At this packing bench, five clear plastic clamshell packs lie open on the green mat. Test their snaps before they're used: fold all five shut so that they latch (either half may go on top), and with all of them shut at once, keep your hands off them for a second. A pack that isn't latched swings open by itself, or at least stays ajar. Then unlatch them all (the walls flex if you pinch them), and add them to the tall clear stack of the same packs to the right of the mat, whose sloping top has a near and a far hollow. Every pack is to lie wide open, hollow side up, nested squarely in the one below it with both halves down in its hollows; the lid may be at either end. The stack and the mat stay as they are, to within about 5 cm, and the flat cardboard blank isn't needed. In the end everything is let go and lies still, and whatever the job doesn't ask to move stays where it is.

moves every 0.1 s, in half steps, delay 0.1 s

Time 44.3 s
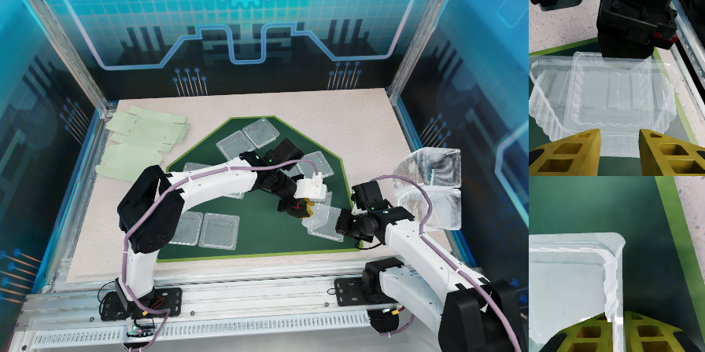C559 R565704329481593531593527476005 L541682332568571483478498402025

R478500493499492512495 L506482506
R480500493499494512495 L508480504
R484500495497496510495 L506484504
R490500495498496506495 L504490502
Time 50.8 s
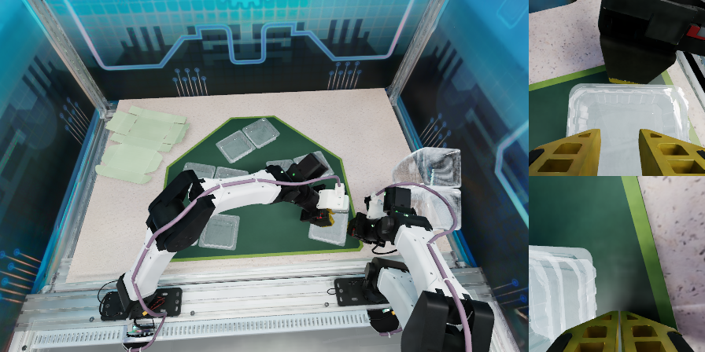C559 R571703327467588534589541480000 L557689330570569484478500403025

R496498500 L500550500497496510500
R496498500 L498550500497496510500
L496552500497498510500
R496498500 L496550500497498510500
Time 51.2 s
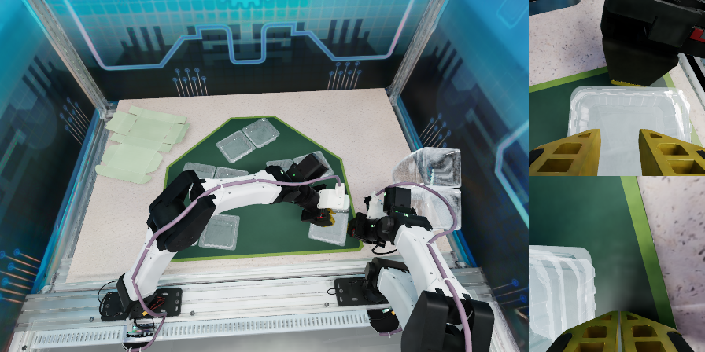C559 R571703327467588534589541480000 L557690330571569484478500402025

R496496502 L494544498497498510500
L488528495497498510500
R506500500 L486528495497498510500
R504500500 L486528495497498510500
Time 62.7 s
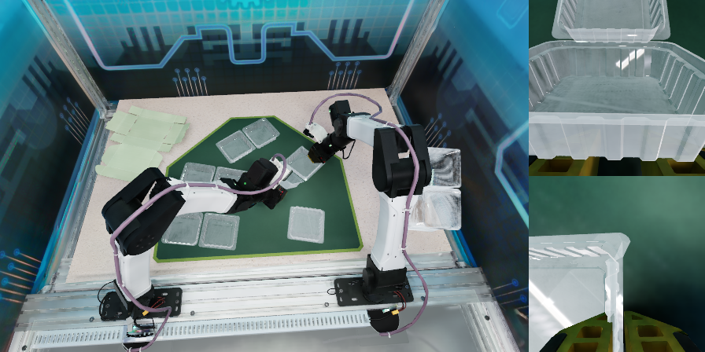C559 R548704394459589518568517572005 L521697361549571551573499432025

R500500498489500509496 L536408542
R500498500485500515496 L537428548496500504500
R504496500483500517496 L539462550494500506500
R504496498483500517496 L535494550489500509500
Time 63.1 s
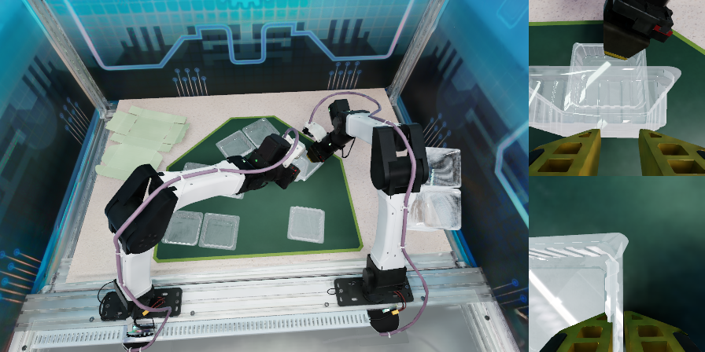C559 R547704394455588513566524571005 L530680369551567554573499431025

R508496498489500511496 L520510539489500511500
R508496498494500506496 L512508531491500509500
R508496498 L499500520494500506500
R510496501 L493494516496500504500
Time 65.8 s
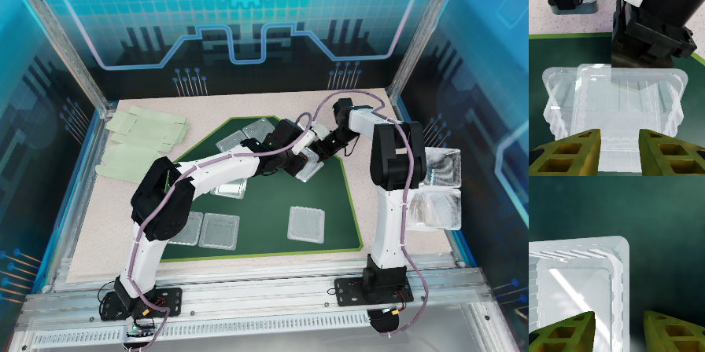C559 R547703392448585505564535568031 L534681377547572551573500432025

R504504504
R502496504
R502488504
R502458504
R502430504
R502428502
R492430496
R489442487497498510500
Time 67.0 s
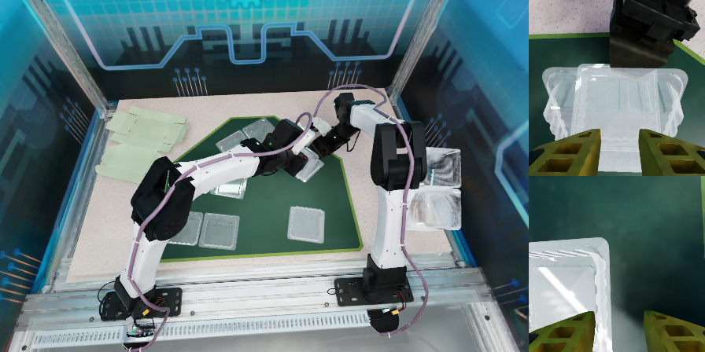C559 R550701395454588507567529568031 L534681377547572551573500432025

R481446489501498512500
R483450491501498512500
R482462493501498512500
R484482495497498510500
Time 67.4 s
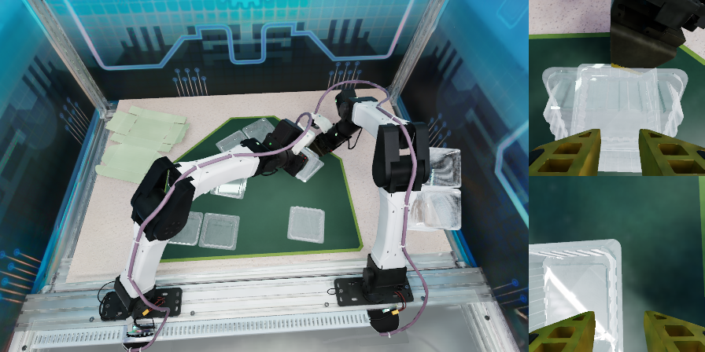C559 R549695394452588508566530569031 L534681377547572551573500432025

R490498493496498506500
R494506496
R496508498
R498510500
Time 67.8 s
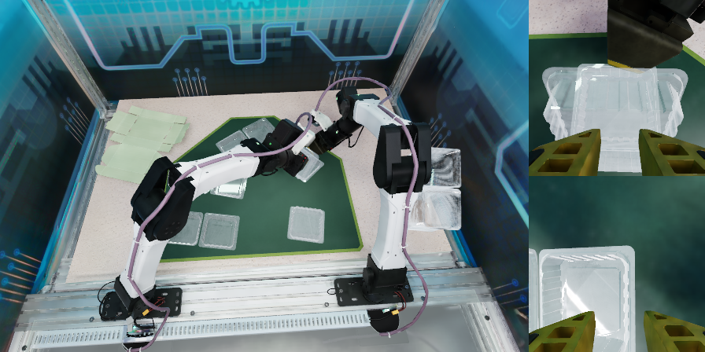C559 R548693394449586507565533569031 L534681377547572551573500432025

R500510500
R500510500
R500510500
R500510500
R500510500
R500510500
R500510500
R500508500
R519512519494500506469
R538514538487500511469
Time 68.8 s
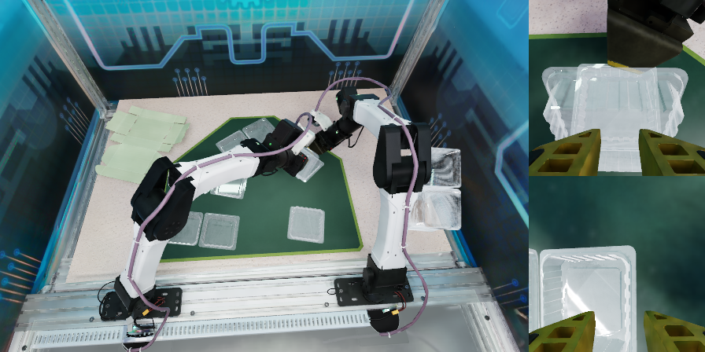C559 R548693394449586507565533569022 L534681377547572551573500432025

R540522538485500513488
R537526518483500511500
R515538489485498509500
R495548480490498507500
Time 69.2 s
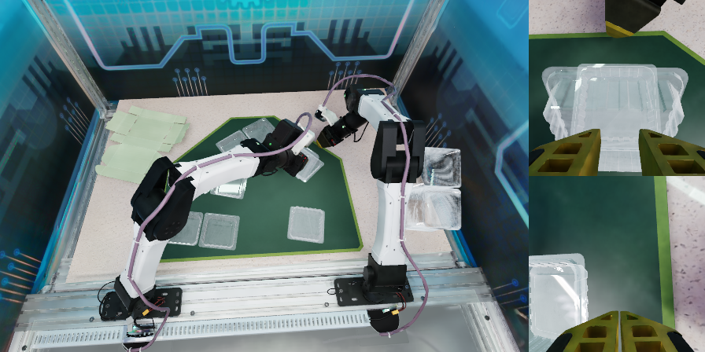C559 R554698402446584504564538567000 L534681377547572551573500432025

R491538481494498506500
R493530486496498504500
R494518494 L506500504
R494514496 L509502509
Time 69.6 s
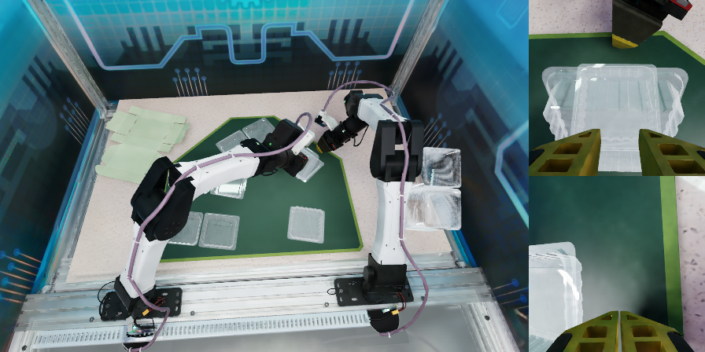C559 R554702400444583501563541566000 L534681377547572551573500432025

R494514494 L523506523
R494514492 L536512538
R496512494 L543520545
R496506496 L536530540
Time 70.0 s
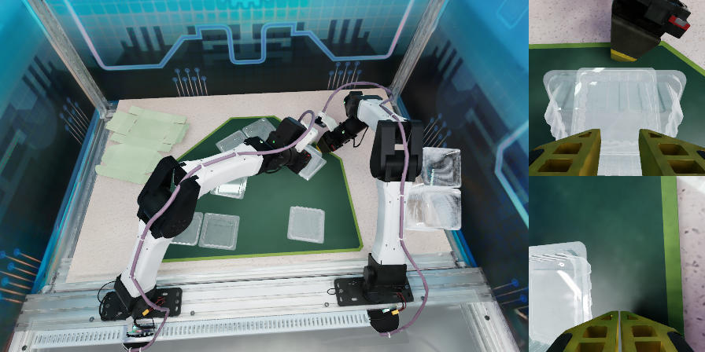C559 R554703400444583501563542566000 L538681380549570552573499432025

R496502500 L526544530494500506500
L520554527494500506500
L517558523494500506500
L515560521494500506500
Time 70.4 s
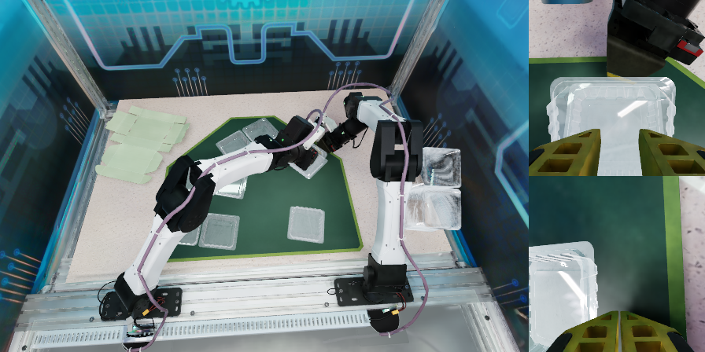C559 R554703400443582501562542566000 L544686385549570552573499432025

R508494506 L511556519
R517486515 L507556516
R519460517502500496500 L501558510
R519434515504502494500 L500552508496500504500
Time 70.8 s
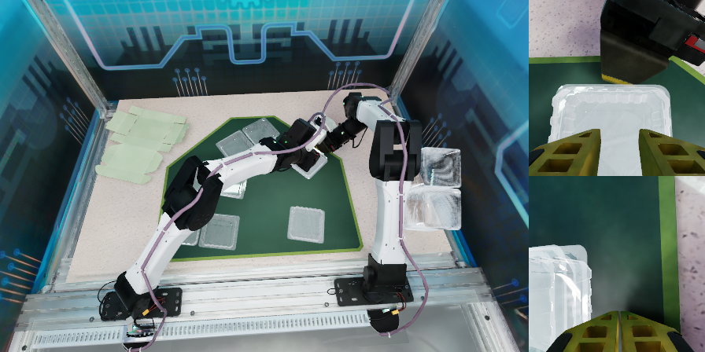C559 R554704401443582501562541567000 L546691387549570552573499432025

R520398507515502483500 L498536508
R520368505524502473500 L496536504496500506500
R522372503526502473500 L496528504496500506500
R518384505523504477500 L494520504496500506500
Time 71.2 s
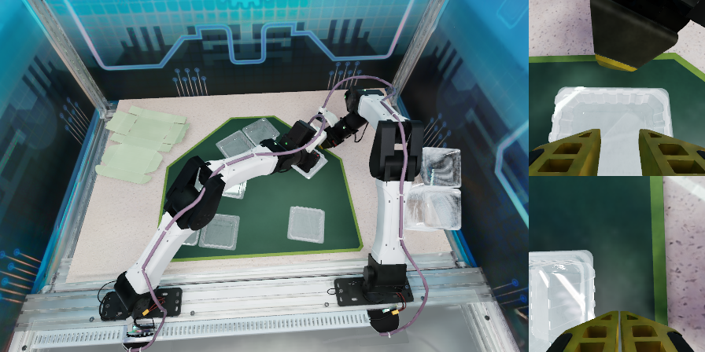C559 R555697403447585504563536569000 L546692388549570552573499432025

R514418503515504485500 L494486502494500506500
R516448501507506486500 L494454502494500506500
R516458499505506488500 L492440502496500506500
R514456501507506490500 L490434499
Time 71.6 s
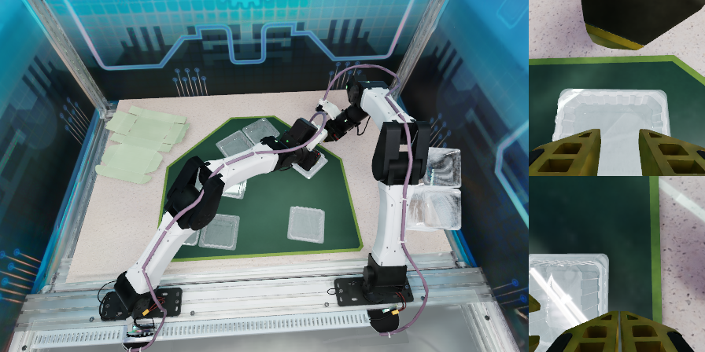C559 R555690403451587509564529571000 L547689388549570552573499432025

R508454496506508492500 L451460477496504506500
R501454490506508492500 L416472457496506506500
R474454458504518492530 L360468427498512502500
R448460429502526492530 L338432424506516492500
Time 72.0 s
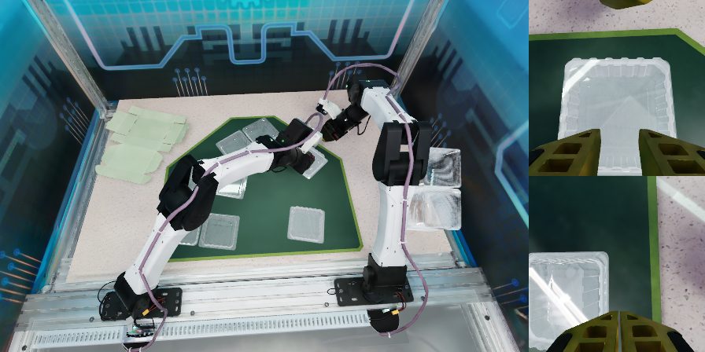C559 R555689401453588509566528570005 L538692382545577546572500430025

R422464405503536490519 L332422426511520487500
R409458406507544490500 L352418435515522483500
R409460416511550491500 L370428434517524483500
R415466423513554491500 L376442426515526487500
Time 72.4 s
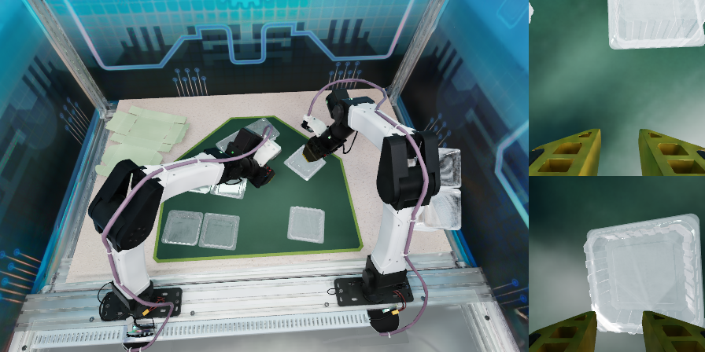C559 R541687379458591507573529561029 L507688368547578542568498427025

R415472423510560493500 L374452424513526489500
R413478417508564492500 L370458422511528491500
R409476412508566492500 L373462420511528491500
R407476410508570494500 L373472410506530494500
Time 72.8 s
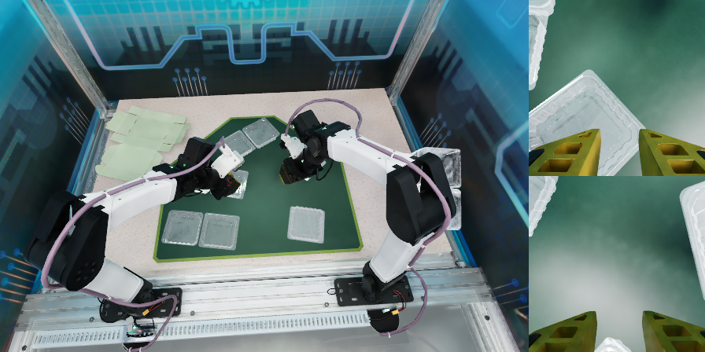C559 R524686358466593511584525547029 L483684357552574542563499422025

R413476415510570495500 L376484400500530498500
R419478419510572497500 L376494392496532498500
R423478419510572497500 L375500382492534498500
R421476417508574496500 L375504372490536497500
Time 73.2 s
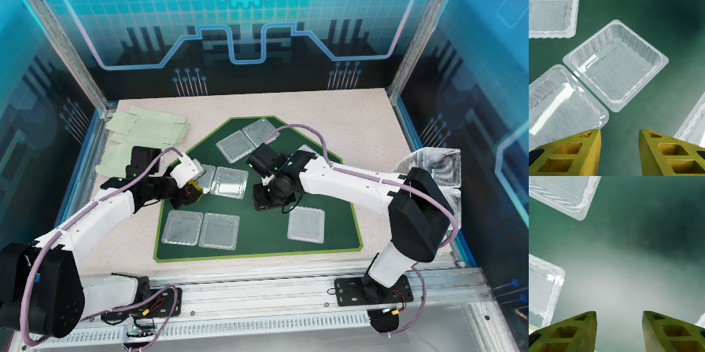C559 R506685337474595516593521529029 L458681348554572543559503419025

R420476423506570496500 L392506369490538495500
R424482431506568494500 L412498372491540491500
R456488459506558492500 L452486397495538488500
R481490483508548492500 L483478423497534486500
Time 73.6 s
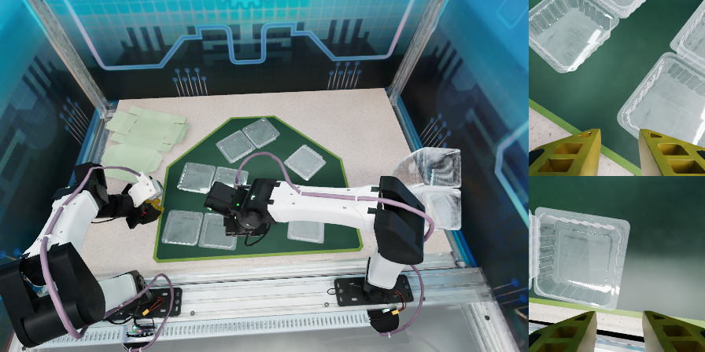C559 R489683319479596520598520508029 L433684335554576537554502416025

R506490508510536495500 L513472447499528486500
R513488523510526495500 L524472463499520486500
R511490525512518497500 L524472473497510486500
R507488524512514497500 L523472479495504486500
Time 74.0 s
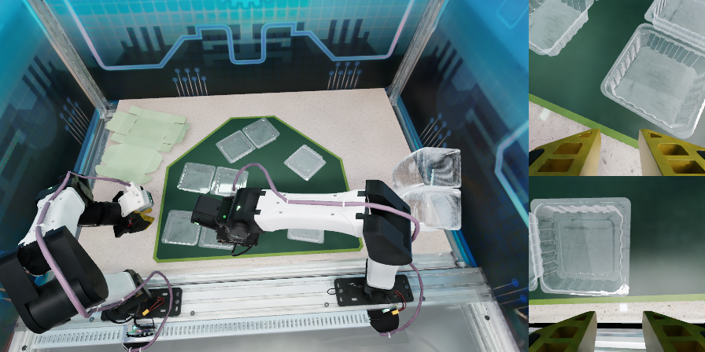C559 R488683315483596521598518495029 L430685329558576531543504410025

R505488524512512497500 L521472481493502486500
R505488524512510497500 L521472483493500486500
R503490520510506499500 L519476483493500486500
R505496514506504498500 L517484481491500487500
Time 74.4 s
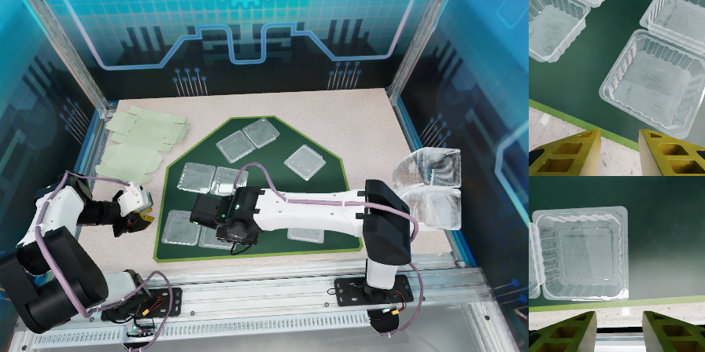C559 R488682317485596525598518491029 L431683329560574530542504409025

R504498508 L513490483491500491500
R502500504 L509494487492500494500
L504498492
L502500496
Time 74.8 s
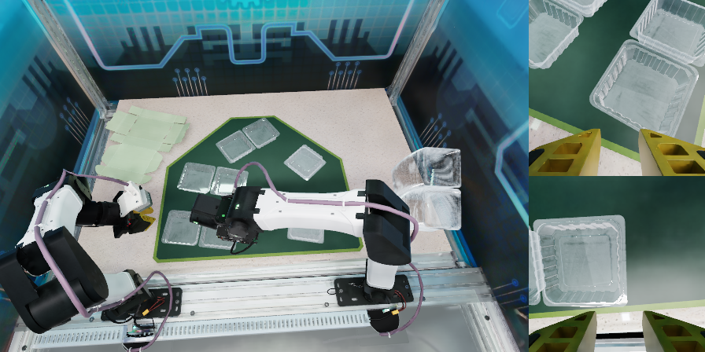C559 R488682318486595527598517491029 L432681327563572528542499409025

hold
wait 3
R496520506
R493540512500496500500
R489574521
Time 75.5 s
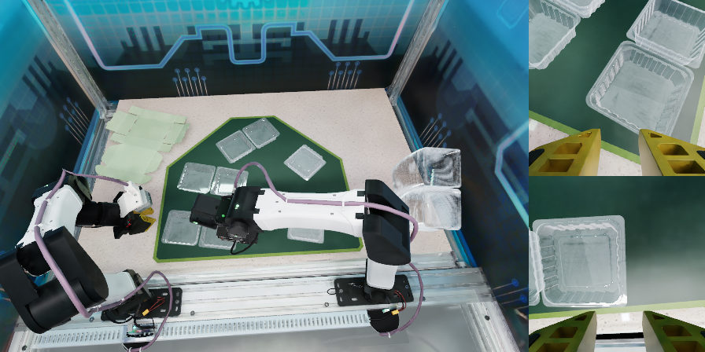C559 R488682318486595527598517491029 L433681327563572528542498409025

R488602527500494500500
R488600525500492500500
R483582521500492504500
R477554517502492508500
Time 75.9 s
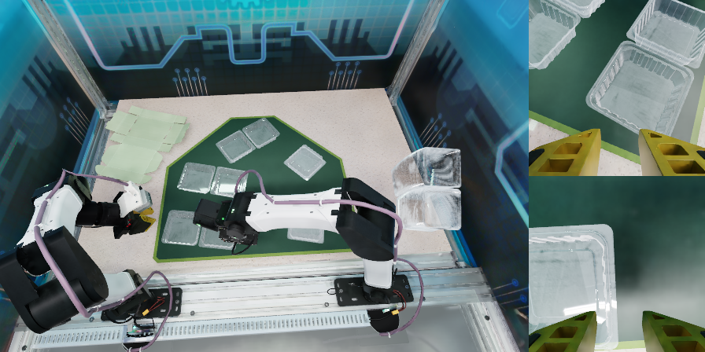C559 R489696322491596527599512490029 L433681327563572527542498409025

R479542513499492510500
R485538509500494508500
R494536506498494504500
R496528500498494504500
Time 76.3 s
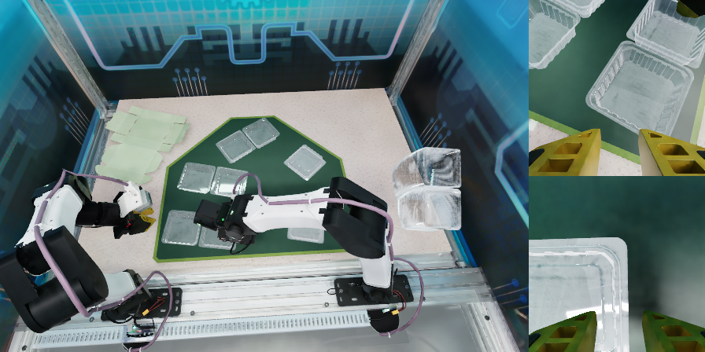C559 R486701324488595528598515492029 L433681327563572527542498409025

R498522498498494504500
R500518496498496502500
R500516496
R502514496
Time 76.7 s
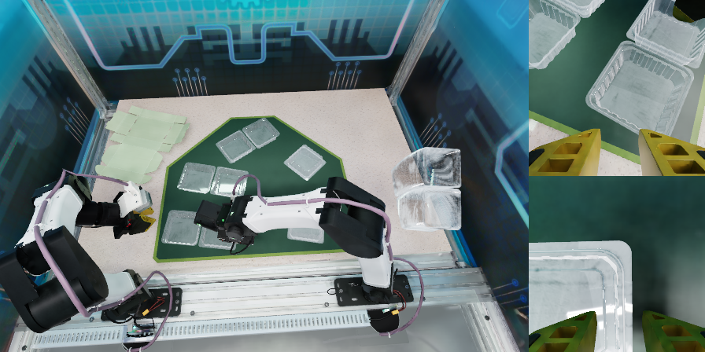C559 R486703325487595528598516492029 L433681327563572527542498409025

R502514496
R502512496
R500510496
R498504498498498502471
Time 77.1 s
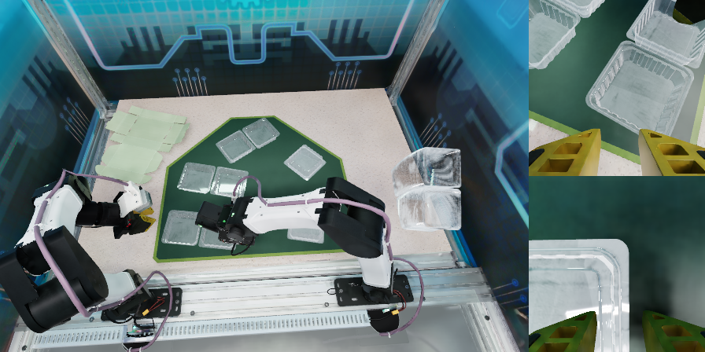C559 R486704324487595527598516493029 L433681327564572527542498409025

R500502500498498502471
R500502500498500500489
R508504496498500496495
R510504497498500496495
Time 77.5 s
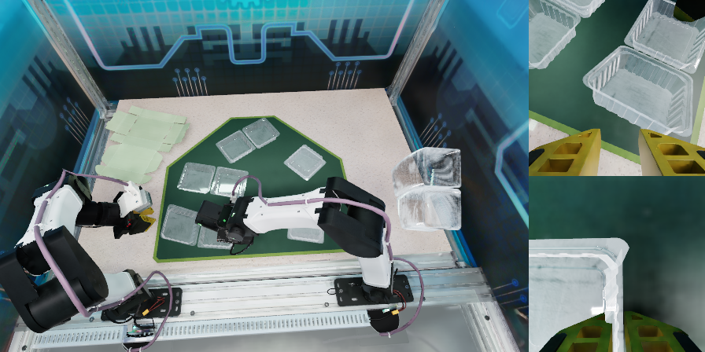C559 R484704325484595527598519494005 L433681327563572528542498409025

R508504496498500496495
R508504496
R508504498
R508496498
R508488498
R517482509498492496495 L504522498
R527476520498484496495 L510544499
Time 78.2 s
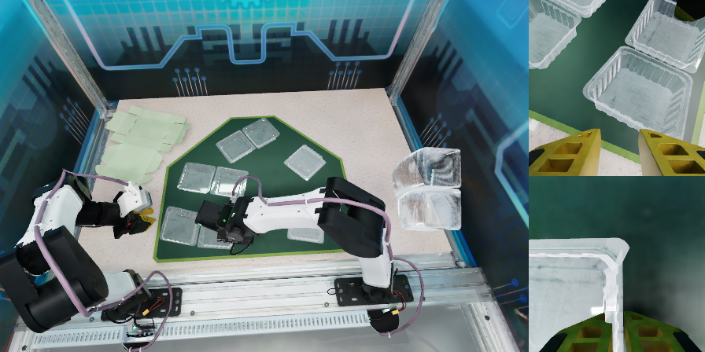C559 R484704325484595527598519494005 L432681327563572528542499409025

R538476534498474498495 L516572495
R547478545500466498496 L525594489
R534478532502470500496 L524586493
R511478519504476502495 L518572501
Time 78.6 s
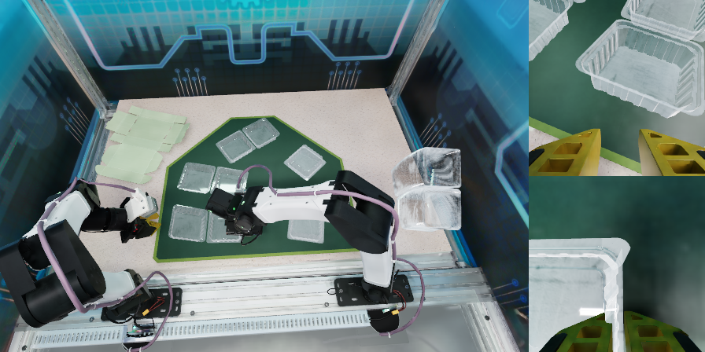C559 R491704331484596523599516503005 L434691327563572527541498409025

R494490504504484504495 L514558505
R492500500502490506496 L514554501
R490502497502494506496 L514542497
R492504496502494506496 L512530495
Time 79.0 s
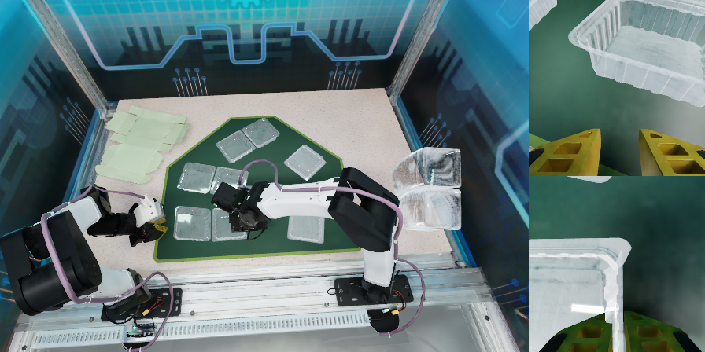C559 R492704332484596523598514510005 L436699328563573528541499409025

R494504496500496504496 L510520493
R494504496 L513516489
R494504496 L513514485
R494504496 L515514483494500496500
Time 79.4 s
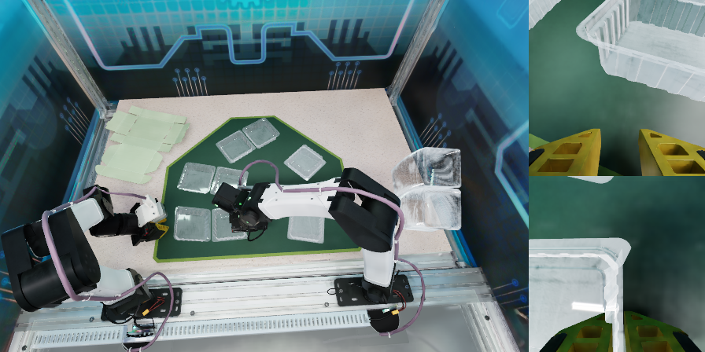C559 R492704332483596524598515511005 L435701329562573530542502409025

R494504496 L515514481494500496500
R494504496 L515512481494500496500
R496504496 L513508483494500496500
R496502496 L506502492
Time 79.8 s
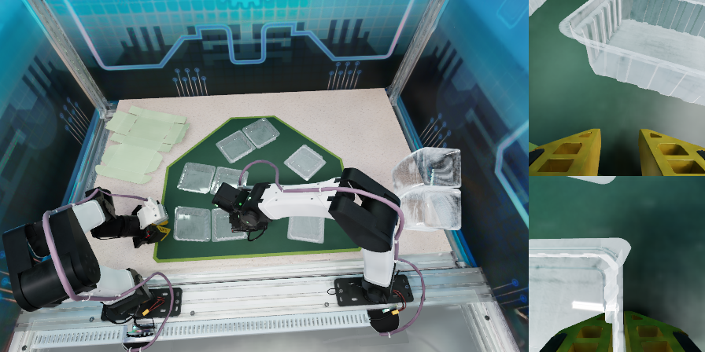C559 R492704333482596524598515511005 L436702328562573529542500409025

R496502496 L504500496
R496502496
R496502496
R496502496
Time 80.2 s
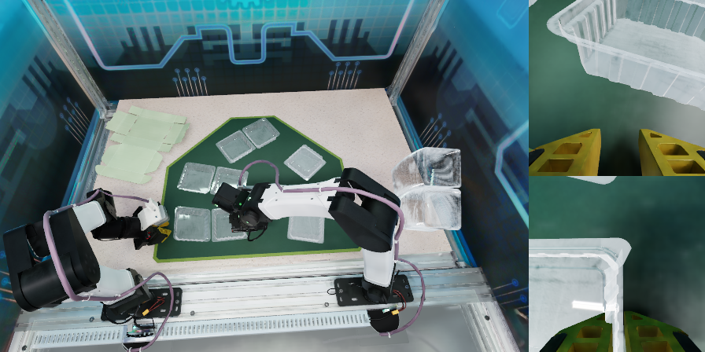C559 R492704333482596524598515511005 L437702327563573528542499409025

R496502496
R496502496
R496502496
R496502496 L520498505502502500500
R496502496 L540498508502506500500
R496502496 L553492511502510500500
R496502496 L551486517504510502500
